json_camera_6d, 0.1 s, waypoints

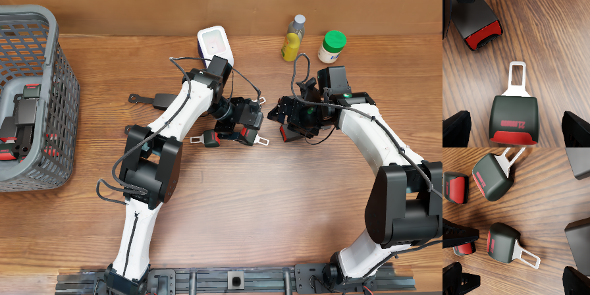R 164 -72 873, -53 6 84, 80 35 48, 73. L 74 -49 895, 64 42 64, -32 91 -26, 67. Camera 888, 1 -35 -94
{"right": {"position": [0.164, -0.072, 0.873], "rotation": [0.266, -0.935, 0.236, 0.802, 0.350, 0.484], "gripper": 0.073}, "left": {"position": [0.074, -0.049, 0.895], "rotation": [0.696, 0.038, -0.717, -0.322, 0.909, -0.265], "gripper": 0.067}}

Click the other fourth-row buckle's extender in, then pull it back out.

{"right": {"position": [0.191, -0.084, 0.866], "rotation": [0.556, -0.753, 0.352, 0.701, 0.652, 0.290], "gripper": 0.073}, "left": {"position": [0.072, -0.057, 0.902], "rotation": [0.717, 0.065, -0.694, -0.318, 0.917, -0.242], "gripper": 0.068}}
